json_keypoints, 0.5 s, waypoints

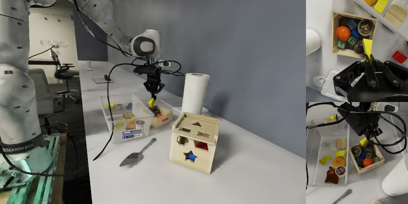R 577 93 118, 6 -2 -100, -51 86 -5, 8. Camera 205 -629 374, 43 84 -33, 90 -44 5
{"arm": {"points": [569.1, 95.7, 238.1, 583.7, 81.5, 119.0, 569.4, 105.5, 117.7]}}

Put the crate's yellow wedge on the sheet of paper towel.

{"arm": {"points": [572.7, 145.4, 308.8, 572.1, 134.2, 188.9, 567.0, 153.8, 188.8]}}
